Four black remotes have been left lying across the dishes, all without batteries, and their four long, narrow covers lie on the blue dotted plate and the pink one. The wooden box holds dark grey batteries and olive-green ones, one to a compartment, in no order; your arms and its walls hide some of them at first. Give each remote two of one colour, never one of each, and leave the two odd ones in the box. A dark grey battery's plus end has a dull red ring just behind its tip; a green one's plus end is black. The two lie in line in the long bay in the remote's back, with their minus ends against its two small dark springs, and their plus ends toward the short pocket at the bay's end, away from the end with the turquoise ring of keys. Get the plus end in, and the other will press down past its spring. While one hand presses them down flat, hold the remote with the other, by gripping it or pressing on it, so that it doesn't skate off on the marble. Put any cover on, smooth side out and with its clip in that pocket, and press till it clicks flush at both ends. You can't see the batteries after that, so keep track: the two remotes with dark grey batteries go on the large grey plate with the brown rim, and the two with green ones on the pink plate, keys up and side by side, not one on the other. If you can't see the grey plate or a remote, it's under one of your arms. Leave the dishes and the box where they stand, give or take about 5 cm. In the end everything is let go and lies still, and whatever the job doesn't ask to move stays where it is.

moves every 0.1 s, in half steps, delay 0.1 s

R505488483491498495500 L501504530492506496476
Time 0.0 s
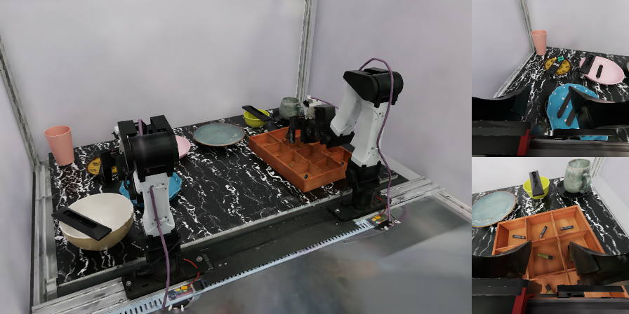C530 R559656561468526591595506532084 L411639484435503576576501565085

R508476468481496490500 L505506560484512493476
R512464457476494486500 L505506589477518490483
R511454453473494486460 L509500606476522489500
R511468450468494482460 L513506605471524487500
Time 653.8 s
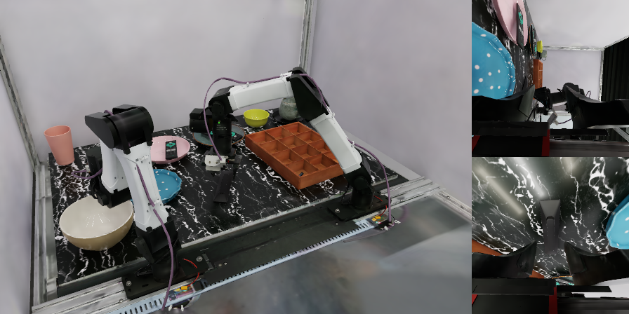C530 R490661495497598479401499511061 L433636493530503595499400504067

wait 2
R499520498
R497538497
R497546497
R501556494
R501554494
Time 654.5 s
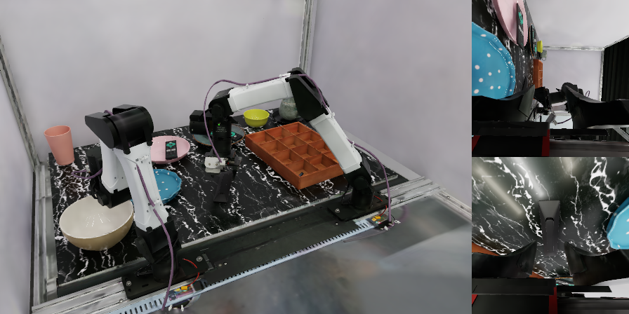C530 R490665495497598479401499511061 L433636493530503595499400504067

R499544496
R497538497
R499536498
R500536497
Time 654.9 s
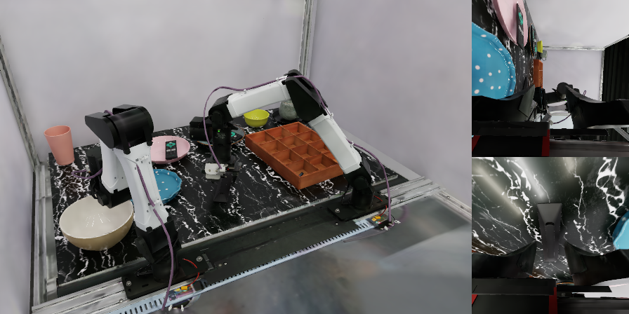C530 R490668495496598479401498510061 L433636493530503595499400504067

R503536497
R505536496
R506532495500502497500
R509530495
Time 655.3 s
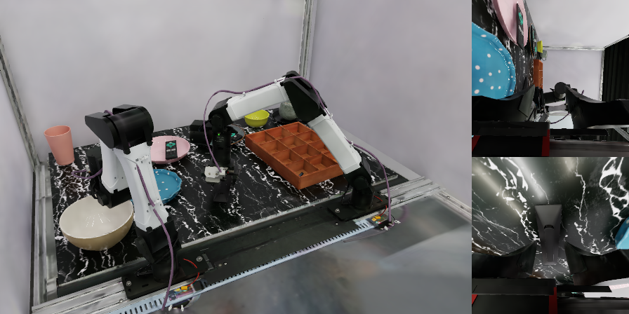C530 R490671495496598479401499510061 L433636493530503595499400504067

R507526497
R507522497
R506518495
R506518495
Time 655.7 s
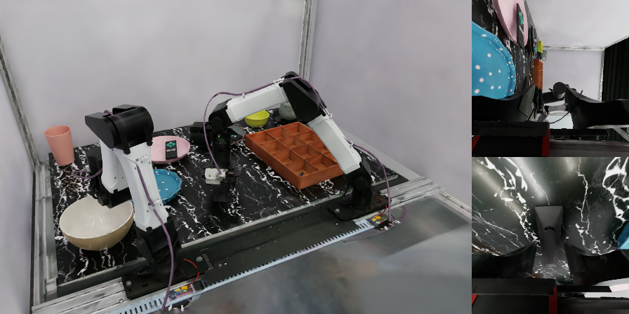C530 R490672495496598479401498510061 L433636493530504595499400504067

R507518497
R507518497
R507516497
R503510497
R504508499
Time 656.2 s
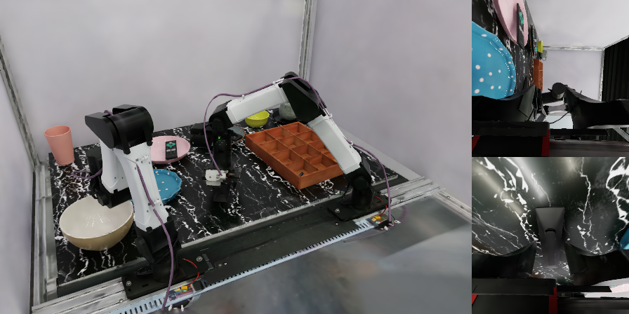C530 R490673495497598479401499510061 L433636493530504595499400504067

R506508498
R506508498
R506508498
R506508498
R506508498
R506508498
R506508498
R506508498
R504506499
R500504500
R500504500500500497467
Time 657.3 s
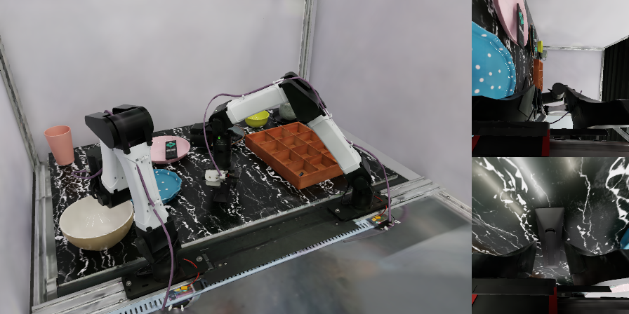C530 R490673495497598479401499511061 L433636493530504595499400504067

R500504500500500497467
R500502500500500497476
R498502501499500498485
R498502501499500498485
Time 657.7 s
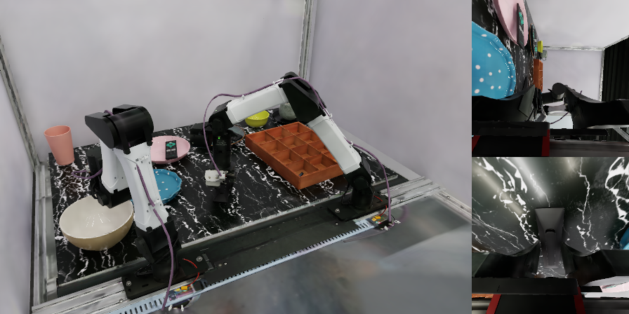C530 R490673495497598479401499511044 L433636493530504595499400504067

R498502501499500498485
R496488501
R494474502
R493446501
R491418502
R496396501
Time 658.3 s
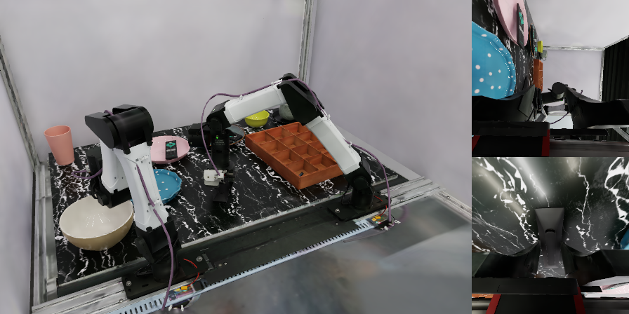C530 R489671495499598479401502511044 L433636493530504595499400504067

R500386500
R508398504494510502490
R509406508488520502490
R506420513480534504490
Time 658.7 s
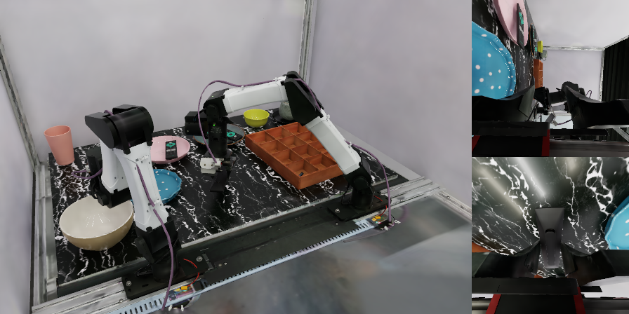C530 R488660495498598478401501513044 L433636493530504595499400504067

R504438515473542504490
R508456516468548502490
R507466515466550502490
R499462508465550505490
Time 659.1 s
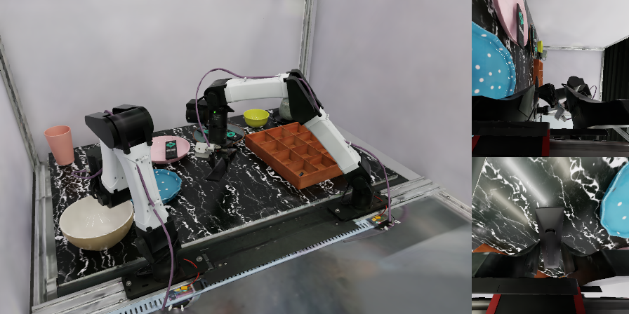C530 R488656498493595469405504532044 L433636493530504595499400504067

R492454506464550509490
R488452507462550510490
R486452509462550510490
R483452511460550512490
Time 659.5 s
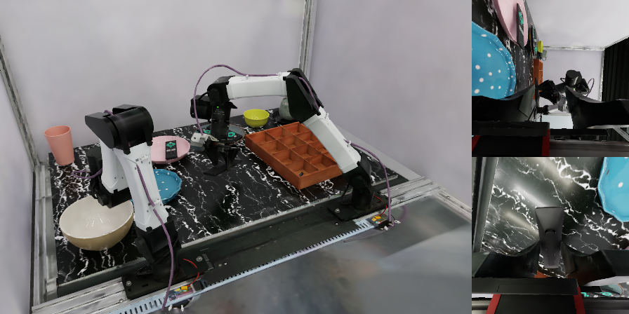C530 R489654500484588456417512554044 L433636493530504595499400504067

R480452511462550513490
R476452512460548514490
R476452512460548514490
R478454510459546516490
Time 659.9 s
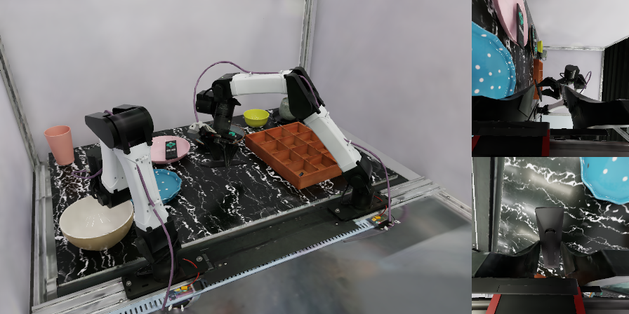C530 R488652502473582449429520568044 L433636493530504595499400504067

R479456509457546514490
R481454508456544515490
R478446510457544517490
R477438513457544520490
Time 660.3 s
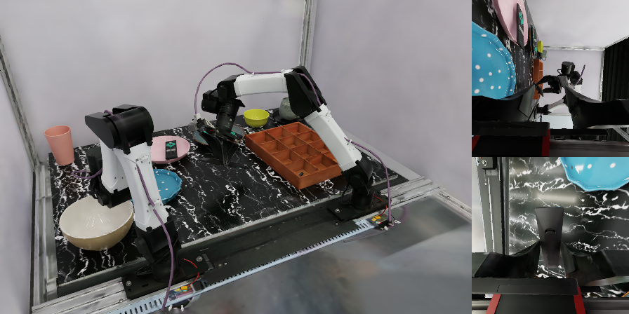C530 R487654503463572442446534577044 L433636493530504595499400504067

R477432513457544520490
R476422515458544521490
R474412516461542524490
R471402518460542527490
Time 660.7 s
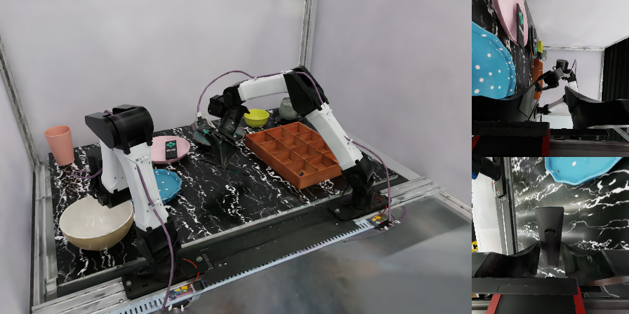C530 R487656505451562438465552578044 L433636493530504595499400504067

R471398521461540529490
R472398523460540530490
R473400524460538530490
R473400524460538530490
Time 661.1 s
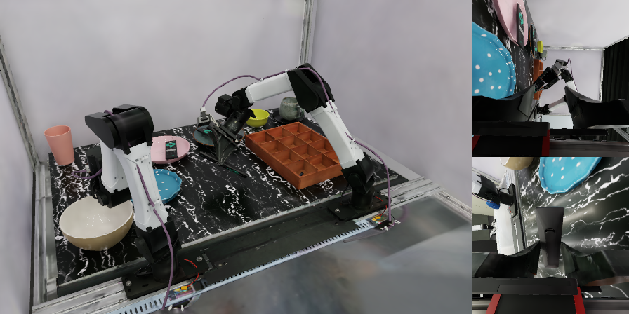C530 R486654507437549440482566573044 L433636493530504595499400504067

R473396527461536529490
R473394530463534530490
R474392531463534530490
R475390533464532532490
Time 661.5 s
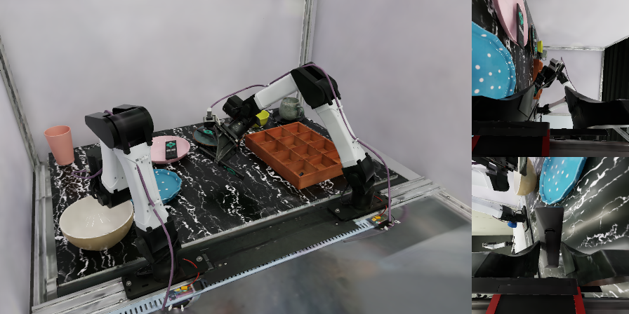C530 R484653509425537445497581559044 L433636493530504595499400504067

R477388535464532532490
R479386535470526532490 L527498511
R482384532475524533490 L556498524
R487386531481520531490 L577496535
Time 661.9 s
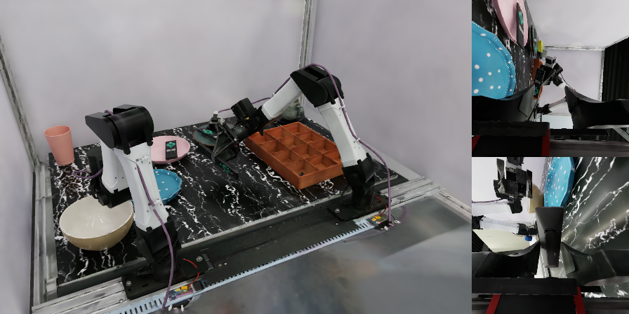C530 R481651512415525453506592540044 L437636494531504595499400504067

R491392528483518529490 L581494540
R494400528483518527490 L571494543502494499500
R496408529483520524490 L565496542502490499500
R496418529484522521490 L565496545503490497500
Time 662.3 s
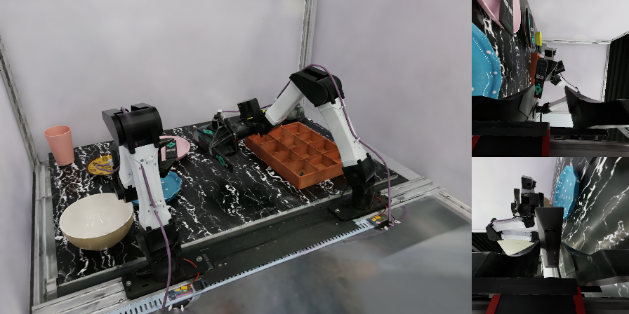C530 R480645514410515458505597525044 L452635499535504594500400504067

R495426532484524518490 L564494544503488497500
R495434532484524518490 L560492542504488499500
R497442531490520516490 L538492534504488499500
R498448530491518515490 L525492531504488499500
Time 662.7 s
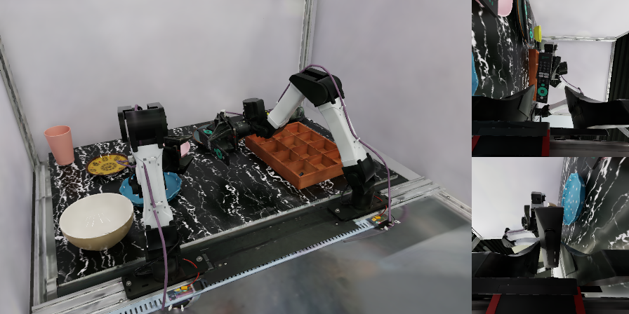C530 R478641516407509465505599511044 L466636504535505594500400505067

R500452528496516514490 L520490530504488499500
R501454527496516514490 L522490531504490499500
R503458526499516514490 L526490528504494499500
R503460526500516513490 L518490529504494499500
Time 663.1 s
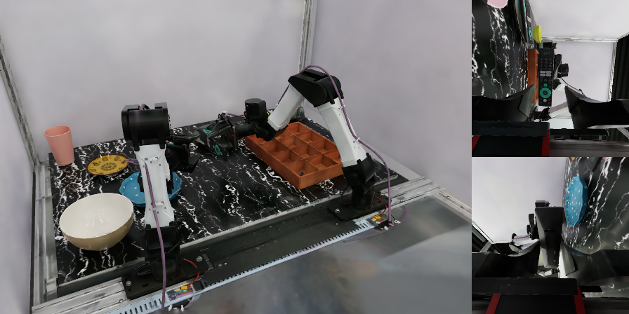C530 R478639517406507468506600504044 L470636506533505594500400505067

R505460525503514513490 L511488530504494499500
R503458523504512515490 L510490528504494499500
R503460523506512513490 L511494527
R503460523506512513490 L511496527
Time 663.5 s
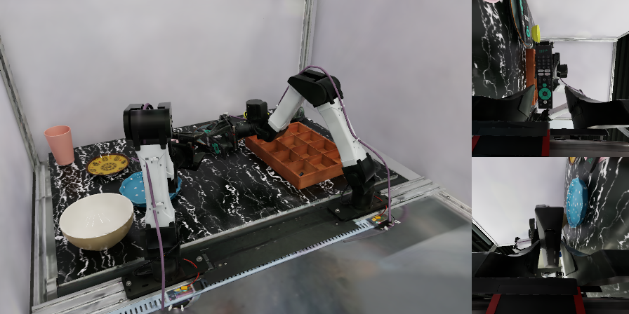C530 R478639517405506470506600499044 L472635507532504595501400504067

R505462522506512513490 L511496527
R505462522507512515490 L506498523
R506462521509510514490 L501502520
R505462519511508514490 L500504518
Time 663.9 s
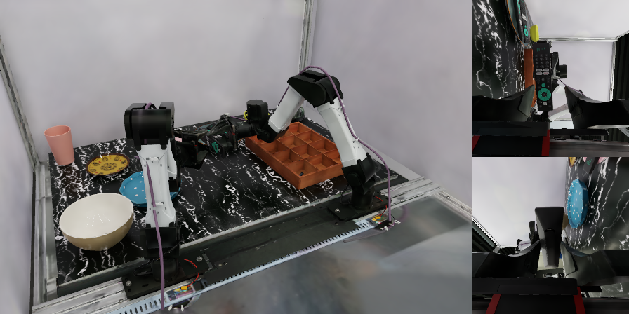C530 R478639518404505472506600496044 L474634508531503595501400503067

R507462518511508514490 L498504517
R505464516511508514490 L498502517
R503466510510506512490 L500502516
R501470504509502508490 L501502514
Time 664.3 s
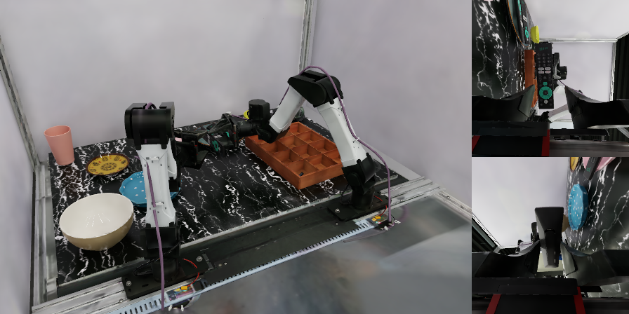C530 R478638520403503476503600498044 L474635509530503595501400503067

R499474498507500505490 L502500509
R500478497505500503490 L501498504
R500480497 L498496501
R500488497 L500496500
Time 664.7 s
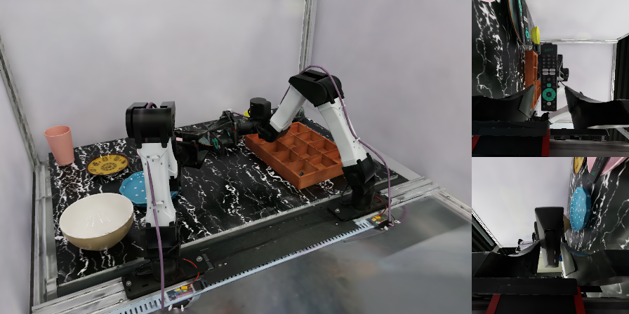C530 R478634520403500476500600501044 L474635511530503595500400503067

hold
R499508498
R500510500
R500510500
